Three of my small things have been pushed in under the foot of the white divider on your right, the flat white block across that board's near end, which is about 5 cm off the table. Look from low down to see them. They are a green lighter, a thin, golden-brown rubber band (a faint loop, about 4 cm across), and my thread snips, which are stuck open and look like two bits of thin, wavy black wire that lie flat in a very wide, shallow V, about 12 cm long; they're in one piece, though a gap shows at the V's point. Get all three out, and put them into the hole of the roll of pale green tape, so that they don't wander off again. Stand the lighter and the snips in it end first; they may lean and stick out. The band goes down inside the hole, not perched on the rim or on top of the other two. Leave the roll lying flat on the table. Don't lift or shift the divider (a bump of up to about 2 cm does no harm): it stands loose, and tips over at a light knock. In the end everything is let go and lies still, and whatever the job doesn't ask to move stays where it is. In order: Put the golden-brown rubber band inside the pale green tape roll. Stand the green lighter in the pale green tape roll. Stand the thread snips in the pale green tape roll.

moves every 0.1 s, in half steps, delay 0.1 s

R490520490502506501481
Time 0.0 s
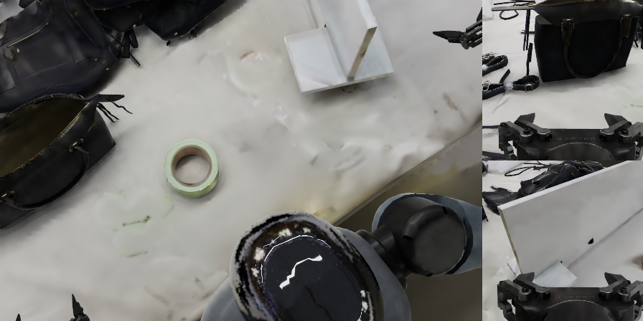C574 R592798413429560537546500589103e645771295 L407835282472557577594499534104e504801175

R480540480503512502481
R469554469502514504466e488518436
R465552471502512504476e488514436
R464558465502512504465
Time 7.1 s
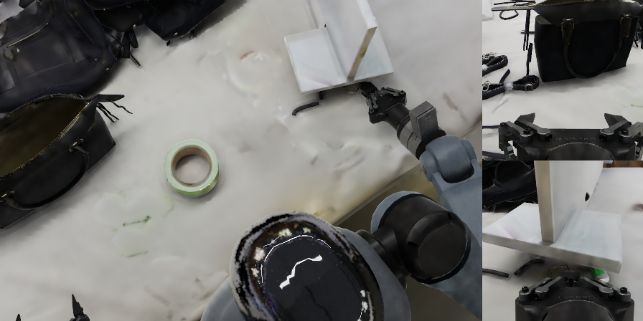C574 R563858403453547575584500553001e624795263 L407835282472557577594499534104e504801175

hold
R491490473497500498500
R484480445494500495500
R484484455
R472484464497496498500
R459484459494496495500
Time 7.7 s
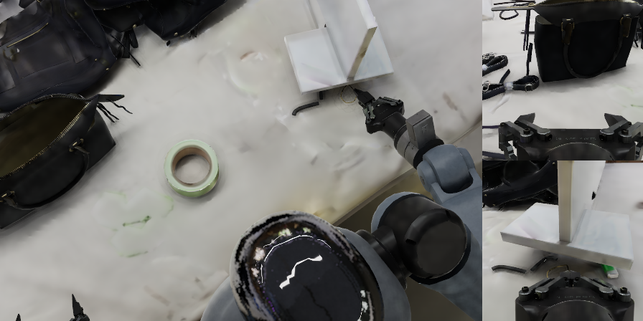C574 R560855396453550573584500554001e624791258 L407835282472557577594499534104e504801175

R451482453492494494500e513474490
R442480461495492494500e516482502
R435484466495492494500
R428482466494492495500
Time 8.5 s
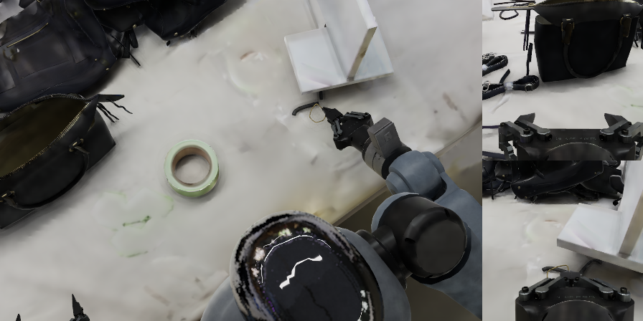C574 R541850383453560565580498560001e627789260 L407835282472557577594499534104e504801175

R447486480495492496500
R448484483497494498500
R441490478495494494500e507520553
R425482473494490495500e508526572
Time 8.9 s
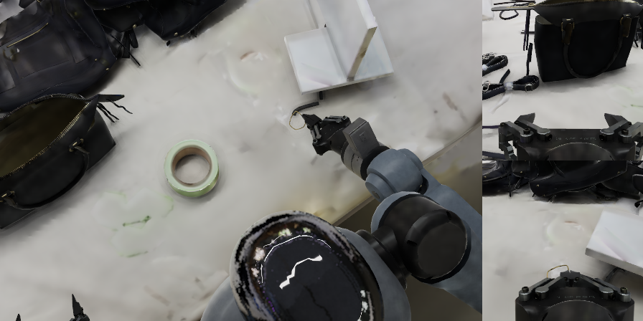C574 R530848378453564560578498563001e627793267 L407835282472557577594499534104e504801175

R447486480497492498500
R449488481497494498500
R441494475495492494500e543482658
R426488472495488494500e527486683
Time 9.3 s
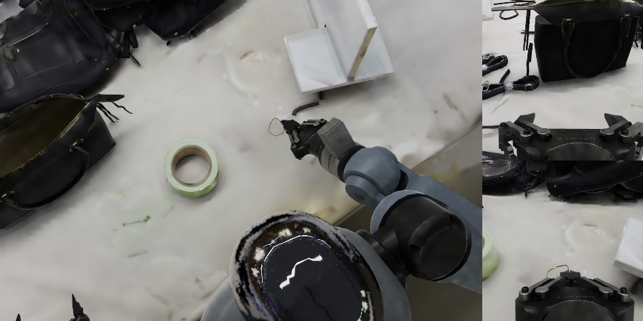C574 R518846374452568555575499566001e630796283 L407835282472557577594499534104e504801175

R449490481496492495500
R449490484498492496500
R438496476494492495500e470510623
R428492473495490494500e454512641
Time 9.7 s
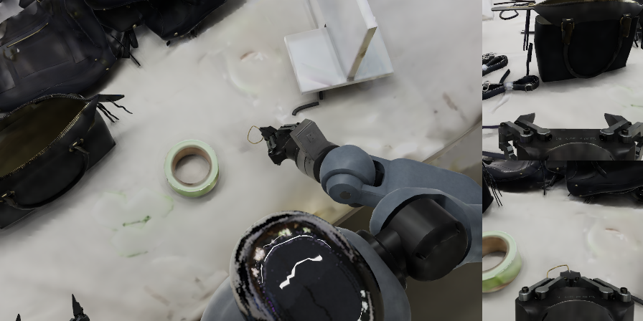C574 R507845369452572550571499570001e631796309 L407835282472557577594499534104e504801175

R451492488498492496500
R450494487498492496500
R443500479495494494500e435520586
R428496476495492494500
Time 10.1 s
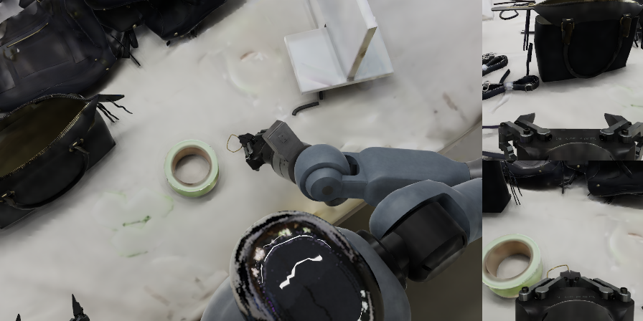C574 R496844365453576544568499574001e622799329 L407835282472557577594499534104e504801175

R450496487498494496500
R449498484497492498500e442510554
R449502481496492495500e433508559
R445496486498494496500
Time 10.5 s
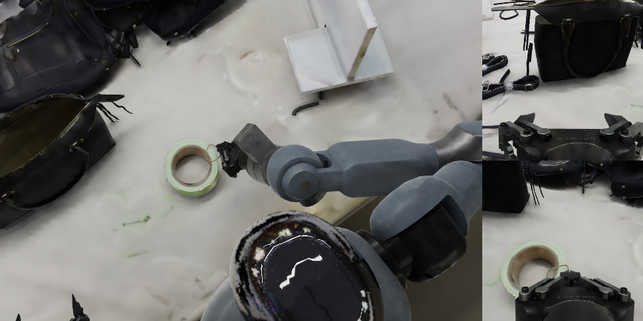C574 R485844360453579539564500577001e608802342 L407835282472557577594499534104e504801175

R454498488498496496500
R469502491497496498500e458494539
R476502495e469484541
R481500498500498497500
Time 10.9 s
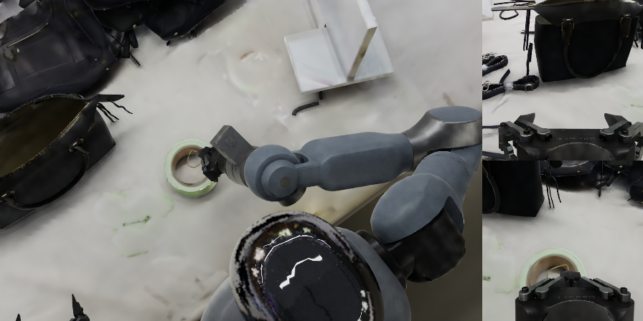C574 R477844357453581536561501579001e597804349 L407835282472557577594499534104e504801175

R480500493
R484500495500498497500e473484532
R486504495e479472542
R489500504501498498500
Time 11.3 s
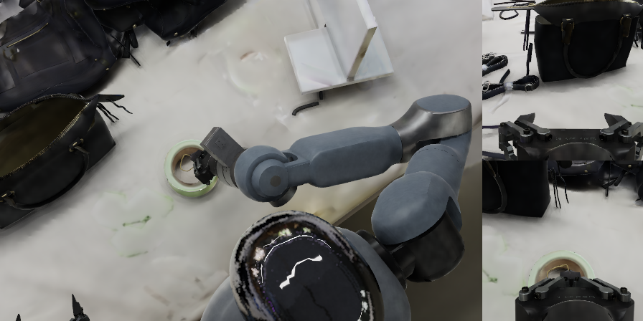C574 R473844355454582534560501580001e592802354 L407835282472557577594499534104e504801175

R491502498
R490502497500498497500e480478530
R491502496e479468537
R495498506
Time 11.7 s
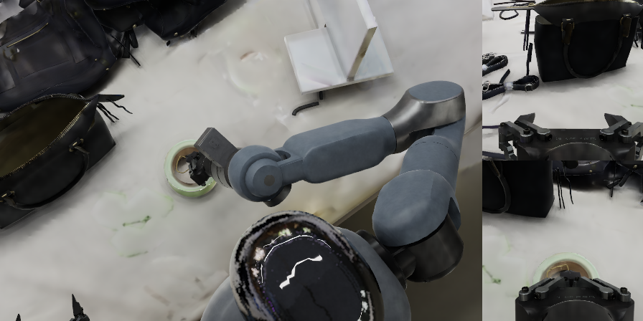C574 R471844355455583533560501580001e589799359 L407835282472557577594499534104e504801175

hold
hold
hold
R503524502
R503542502
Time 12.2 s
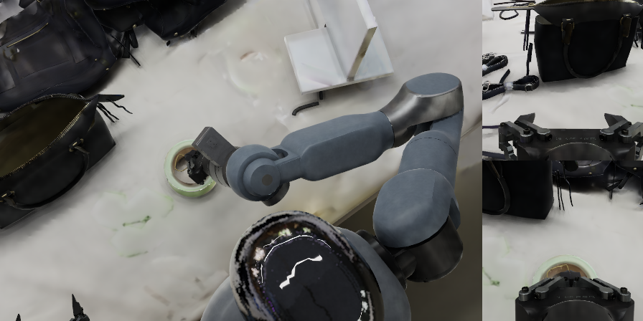C574 R470844355454583533559500581001e588796361 L407835282472557577594499534104e504801175

R507548500e509482512
R504530501e500470523
R502518507
R499518504
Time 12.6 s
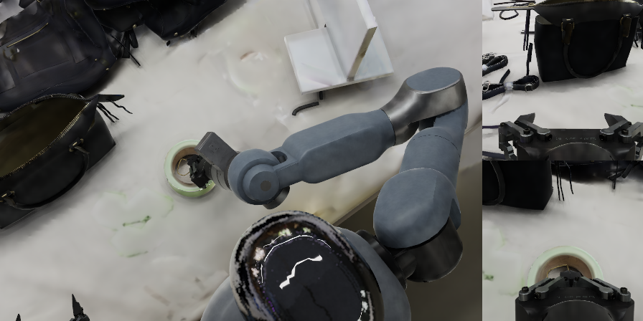C574 R471851355455583533559500580001e589794363 L407835282472557577594499534104e504801175

R502522501
R502520501e495482516
R500516500e493476520
R499510504
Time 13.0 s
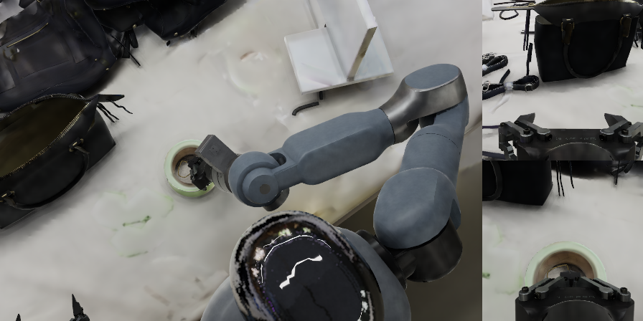C574 R471855355455583533559500580001e589792364 L407835282472557577594499534104e504801175

R499512502
R499510502
R500508500500500500511e496488509
R500506500500500500511e495484514
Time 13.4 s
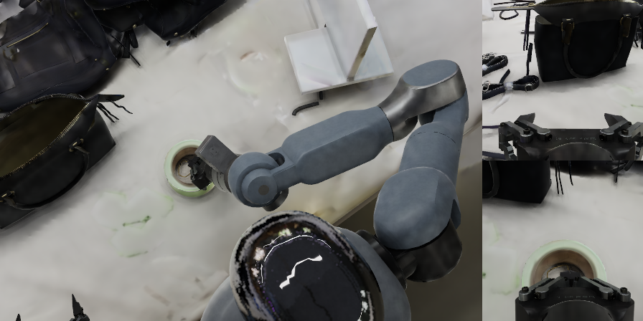C574 R471857355455583533559500580002e589791365 L407835282472557577594499534104e504801175

R500502503500500500509
hold
hold
hold
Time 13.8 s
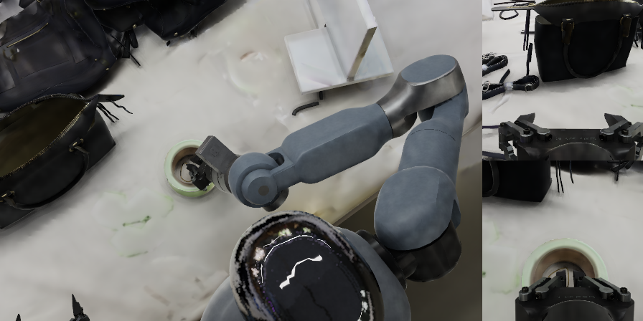C574 R471858355455583533559500580011e588789367 L407835282472557577594499534104e504801175

hold
R506468495
R516438489
R540424497504500505500
R565432507506500509500
R575462514506502509508
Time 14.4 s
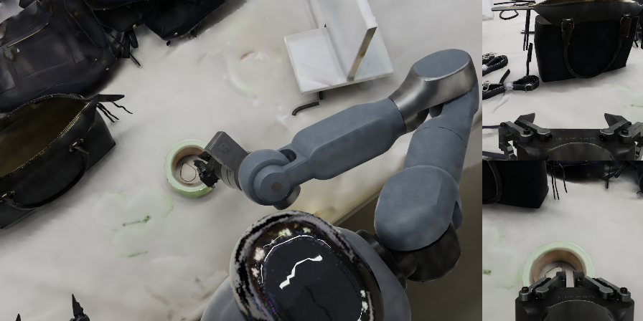C574 R478848355454582534560500580011e594784367 L407835282472557577594499534104e504801175

R569482515507502508508
R571496516505502506506
R545498507
R547500511505502504506
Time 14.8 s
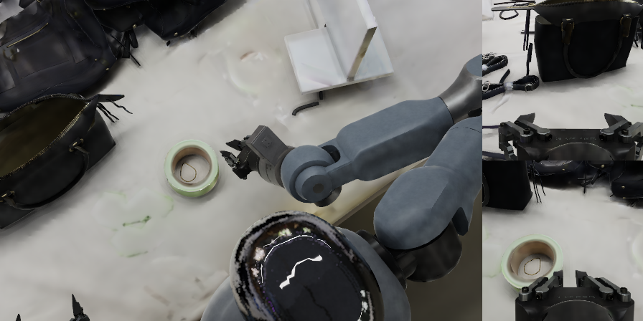C574 R491844359450578539561500579018e613771362 L407835282472557577594499534104e504801175

R555496517507502508505
R575502517505504506500
R547500508
R547502508503502502505
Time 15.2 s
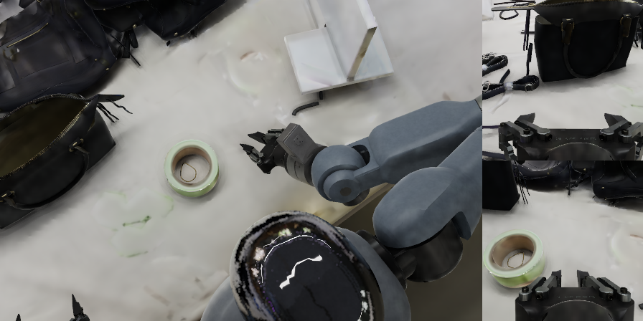C574 R502843363448574543563500578023e624759355 L407835282472557577594499534104e504801175

R556496515505502506505
R576502520505502504500
R547502511
R549504512505502504500
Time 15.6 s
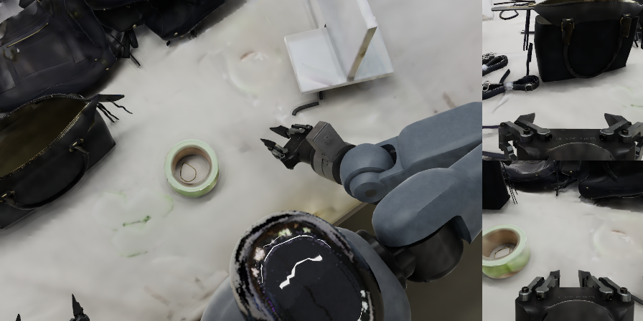C574 R513843366445570546564500577027e632746349 L407835282472557577594499534104e504801175

R558500516507504508500
R578510519506504505500
R547506511
R552510511503502502506
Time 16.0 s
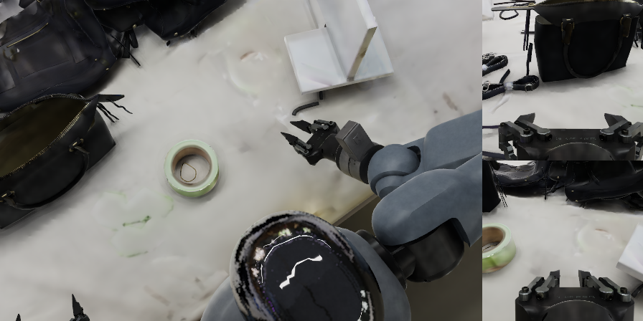C574 R524842370443565550565500576027e635734343 L407835282472557577594499534104e504801175

R559502515507502508506
R580510520506504505505e492448497
R552510511e491468506
R550510510504502501500
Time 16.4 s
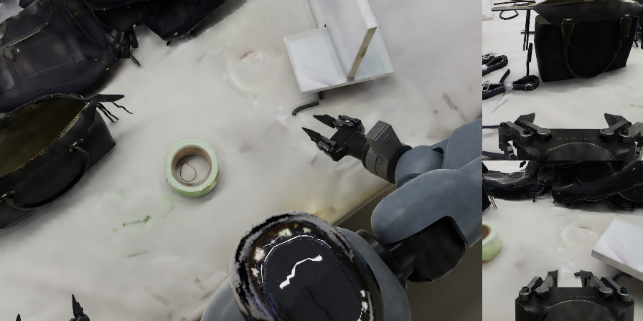C574 R535843373441561553567500574033e635726341 L407835282472557577594499534104e504801175

R558504513507502508500
R578514516508504506500
R552512511506502502500
R551512509503502502500
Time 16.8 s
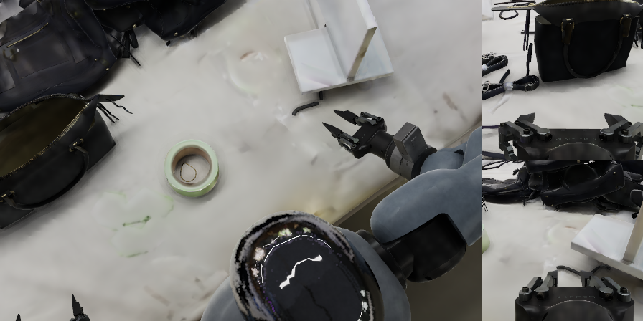C574 R546844376439555557568500573033e634723341 L407835282472557577594499534104e504801175

R559506512507502508500
R580516518509504504500
R551514509506502502500
R546508515506504505500
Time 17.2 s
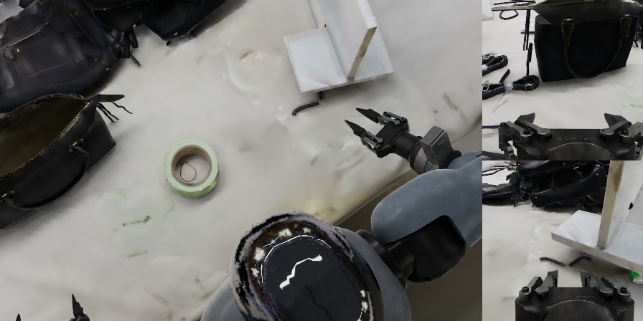C574 R558845378438550560570500572033e636723338 L407835282472557577594499534104e504801175

R554504518508504509500
R575510527511506508500
R550506523508504506500e543540397
R549510527508504506500e530544415
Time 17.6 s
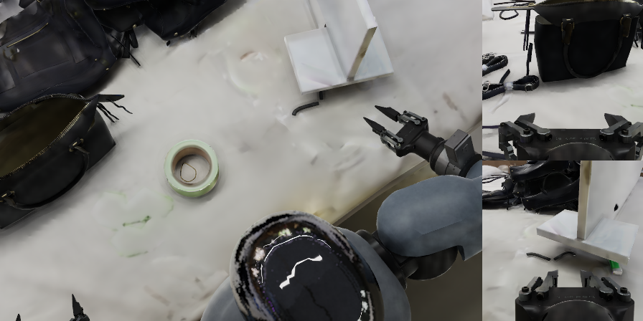C574 R568847380437545563571500571033e644728322 L407835282472557577594499534104e504801175

R553510533510504510500
R572518537511508508500
R546512525506504505500e514552422
R529516537506504505500e507556455
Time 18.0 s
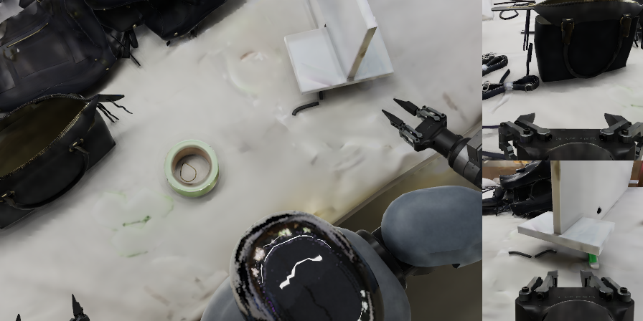C574 R578849385436537567572501569033e648738307 L407835282472557577594499534104e504801175

R519518552508504506500
R519520552509504504500
R515518539506502505500e498558476
R510512523e498550456
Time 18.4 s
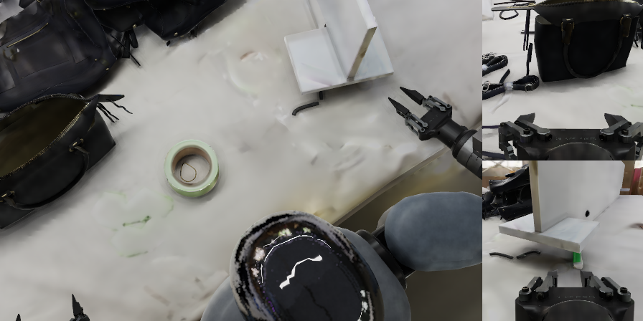C574 R582852393436531570574500567033e649748303 L407835282472557577594499534104e504801175

R507508523
R496506522503500500500
R494508521e493546467
R496508515502500501500e492552451
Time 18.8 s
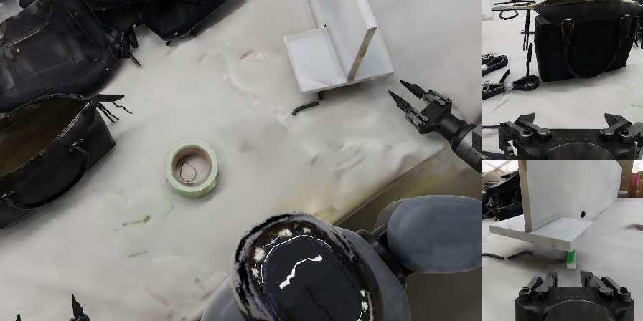C574 R582854397436530571574500567033e648756299 L407835282472557577594499534104e504801175

R501502518
R498502519
R498506513e488540466
R497506510502500501500e484550455
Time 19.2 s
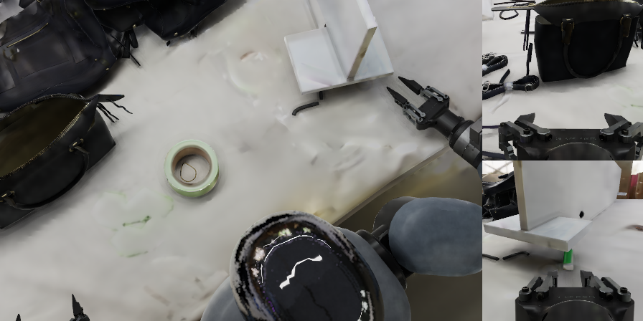C574 R582856400436529571574500567033e647763293 L407835282472557577594499534104e504801175

R502500514
R500500510
Re496510489
Re496508489
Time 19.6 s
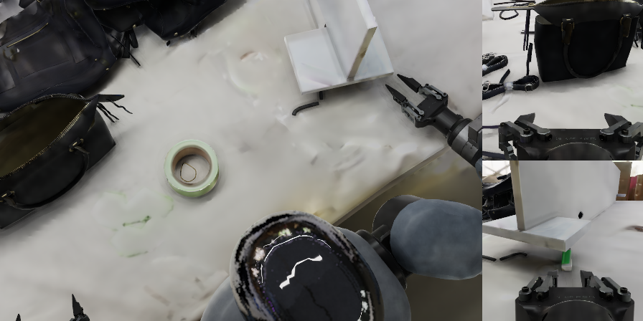C574 R581856402436527572575500567033e645769288 L407835282472557577594499534104e504801175

hold
hold
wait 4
R485508516
R470516530
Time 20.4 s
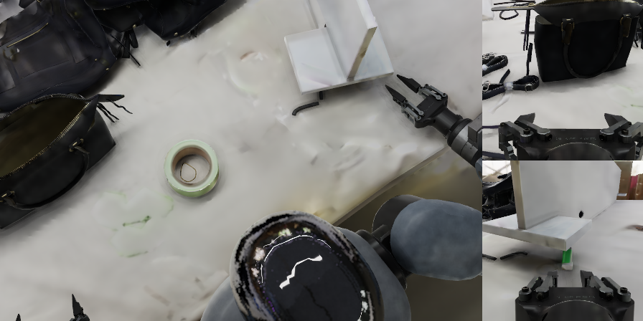C574 R581857402436527572575500566033e644771288 L407835282472557577594499534104e504801175

R461514535e482548507
R469510531e481546498
R479502524
R483502520
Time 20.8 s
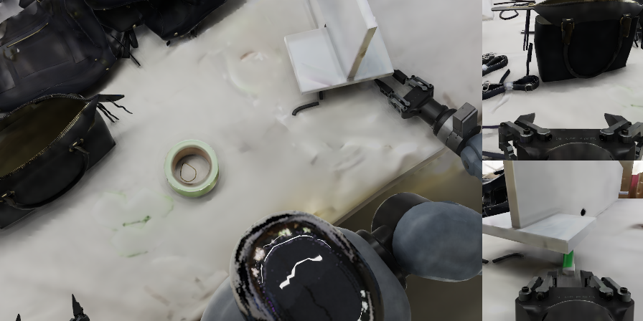C574 R575859409436527572575500567033e642778290 L407835282472557577594499534104e504801175

R484506515
R484504515
R488502513e491518498
R494502505e493516492
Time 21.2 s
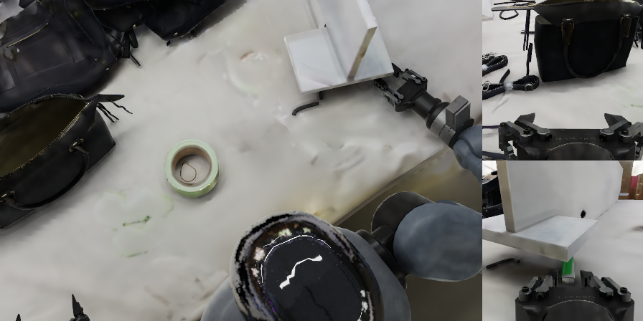C574 R572859412436527572575500567033e641780292 L407835282472557577594499534104e504801175

R498500503500502500492
R499500502500502500492
R494500501500500500484
R494500501500500500488
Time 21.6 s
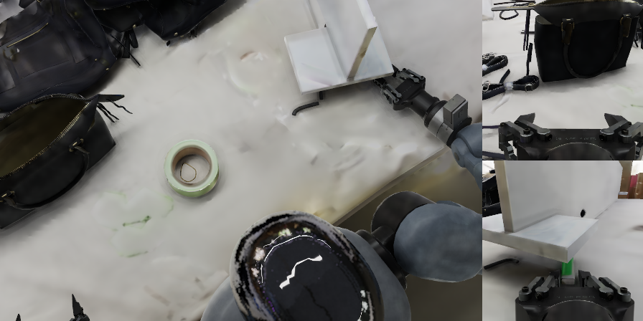C574 R572859413437528572575500566025e640782291 L407835282472557577594499534104e504801175

R496500499500500500476
R497500498499498502482
R497502498499498502483
R500502500500500500483
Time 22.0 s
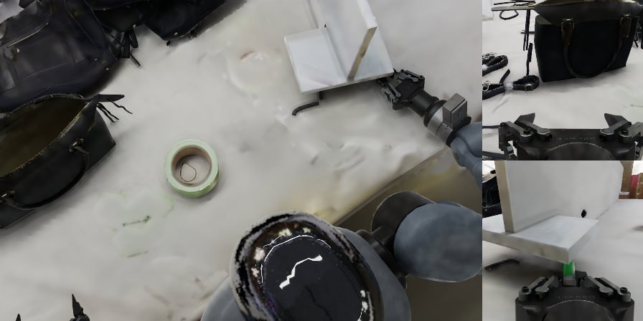C574 R571859413436528572575500567018e640782291 L407835282472557577594499534104e504801175

R498500499500500500483
R501492496
R504484491
R505486496
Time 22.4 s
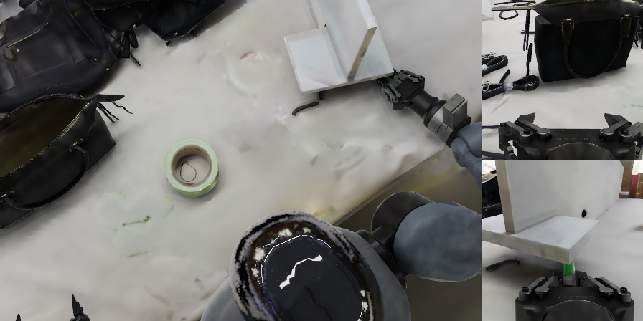C574 R571859413436528572575500566018e640782291 L407835282472557577594499534104e504801175

R500494500
hold
hold
R489494474500488500490
R478490446498474499490
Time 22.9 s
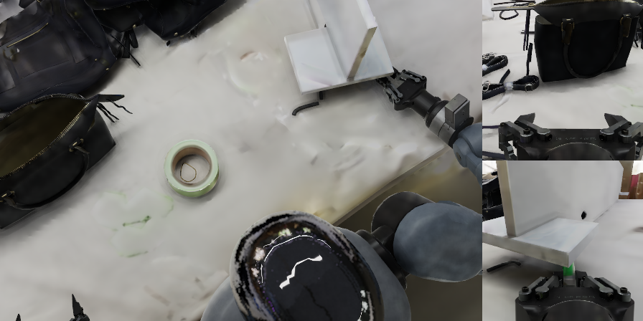C574 R571858411435528571573500568018e641780290 L407835282472557577594499534104e504801175

R478490433498468499490
R478488433500468497490e508480496
R488494453500478497490e503494490
R484492455500480497490
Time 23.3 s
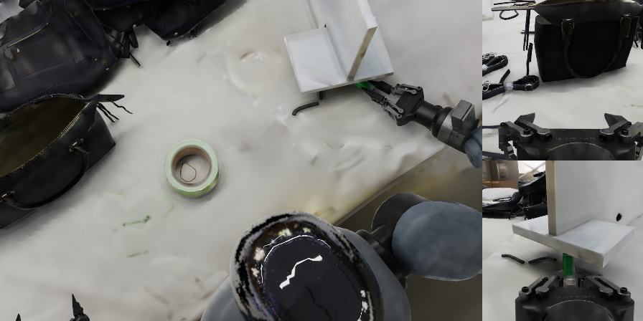C574 R566856398422529555557500582018e643775291 L407835282472557577594499534104e504801175

R473488442498474496490
R476488449498478496490
R469484454496482495490e506482492
R459480449496482492490e507474488
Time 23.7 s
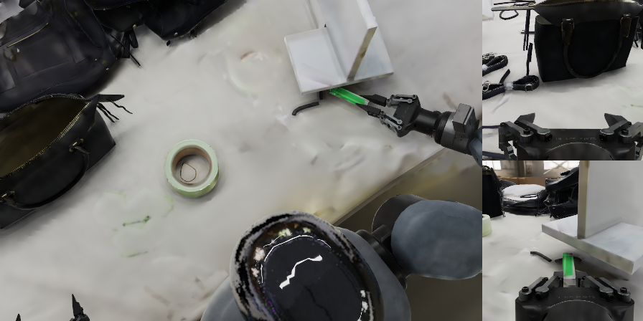C574 R561854388415532542544500590018e645770290 L407835282472557577594499534104e504801175

R456474452496484492490
R451474458494488488490
R445470463494492485490
R436464462494492485490
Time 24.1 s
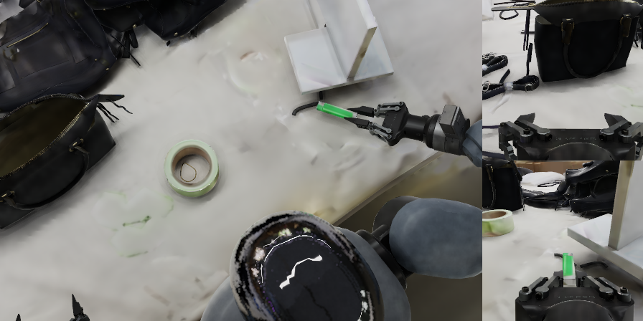C574 R553850379415541533537501593018e646764289 L407835282472557577594499534104e504801175

R435464463493496482490
R434462468492500481490
R429458468493500482490
R451470478497498490490
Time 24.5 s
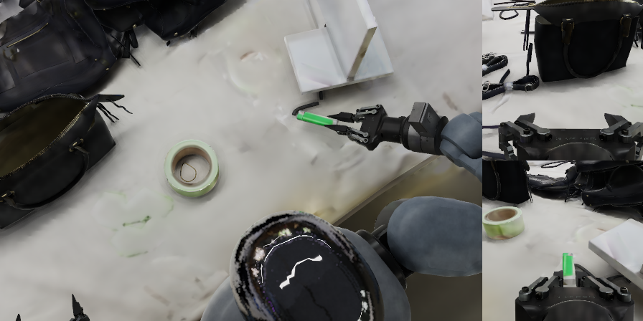C574 R542845374422555530537502593018e648757289 L407835282472557577594499534104e504801175

R451472478496498489490e503480525
R450478480492502481490e504482541
R427460470493500482490
R451472478496500492490
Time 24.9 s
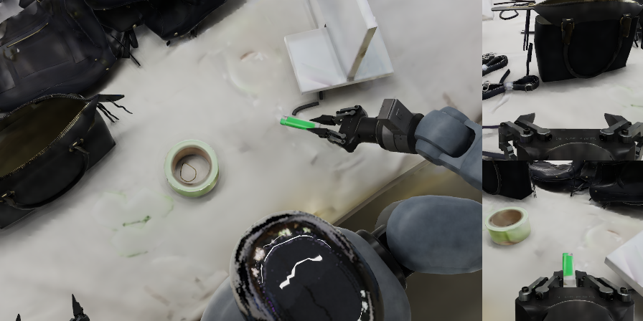C574 R532841370429565528538502592018e648754295 L407835282472557577594499534104e504801175

R448474479496498492490
R447482480492502481490
R426468469492500481490e484486634
R450476477497498490490e486468605
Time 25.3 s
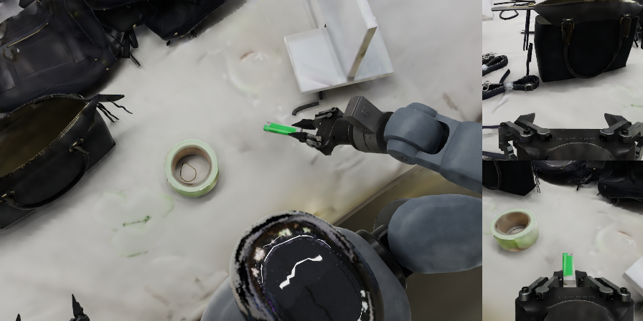C574 R522837366438574526541503591018e647755308 L407835282472557577594499534104e504801175

R454484475497496488490
R447490475492502481490
R427478470493498480490e401426706
R456486482497498488490e424436633
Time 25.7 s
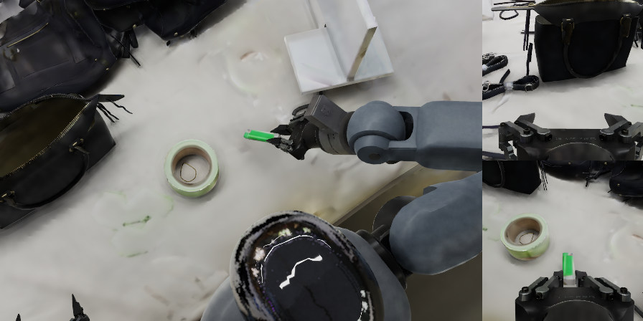C574 R512833361447582522543503590018e639748336 L407835282472557577594499534104e504801175

R452492481497498488490
R444498475490502480490
R428492478494498478490
R454492495500500487490
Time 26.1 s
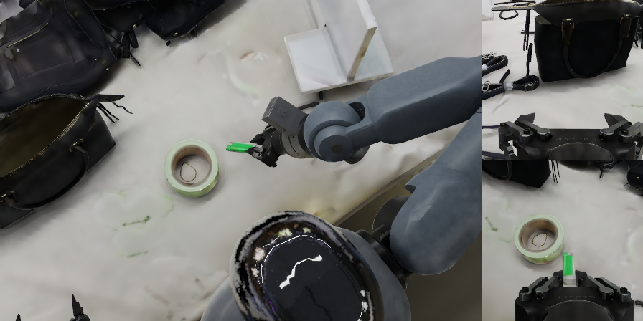C574 R501832355458589517544503590018e615733364 L407835282472557577594499534104e504801175

R456496492497500488490
R452500481492502484490
R441496488496502485490
R453498492497502488490
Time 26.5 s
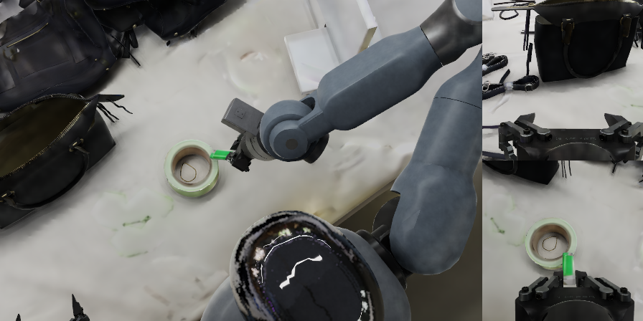C574 R492832352469594514544502590018e591723376 L407835282472557577594499534104e504801175

R467498497498502493490e442490514
R474498498499502494490
R479500494498502493490
R478500496
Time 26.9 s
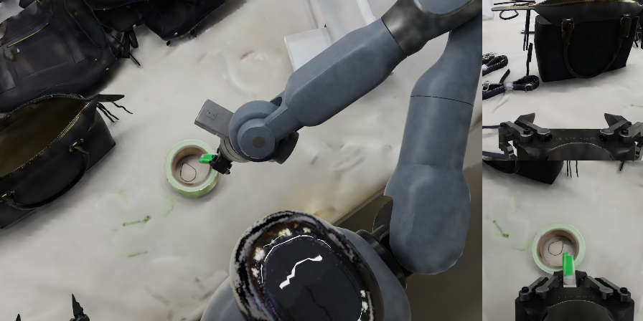C574 R486832350475596512545500589018e577720379 L407835282472557577594499534104e504801175

R481500498498500496490
R485500496
R483498500498502496490
R487500498
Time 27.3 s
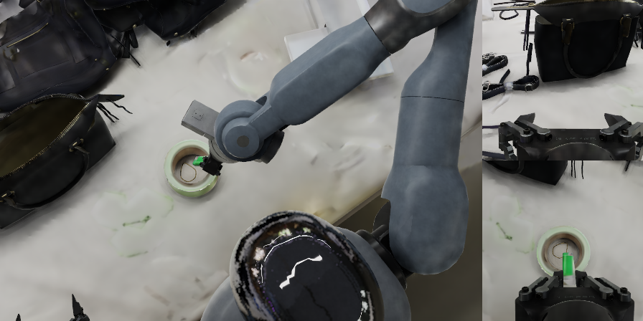C574 R483832349478597511546500589018e571719380 L407835282472557577594499534104e504801175

R484498498500500497490
R491500498
R494498501
hold
